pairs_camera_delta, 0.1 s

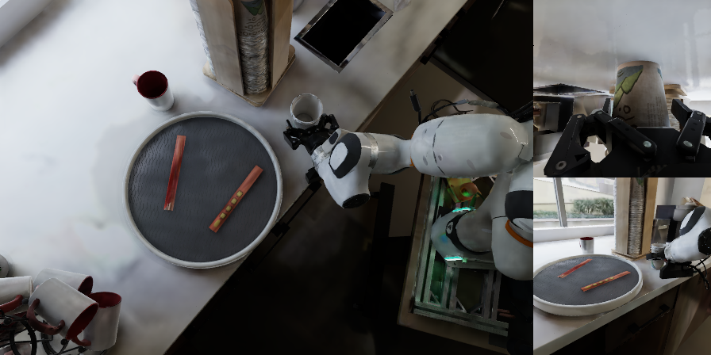R 102 -178 1157, -31 -70 65, -94 34 -8, 85. Camera 1131, 0 -24 -97

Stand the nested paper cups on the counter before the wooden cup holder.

position x=+13 y=+31 z=-9 rotation rx=-0.3 ry=+0.0 rz=-0.1 grip=-1
